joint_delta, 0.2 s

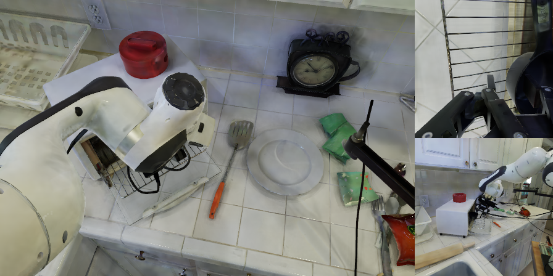R joints 54 35 -75 -120 68 132 18, 621 -135 103, 37 12 -92, 90 21 38, 40. Camera 158 -102 792, 53 -17 -83, -33 -94 -2

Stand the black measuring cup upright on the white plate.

R491506513501525521479501
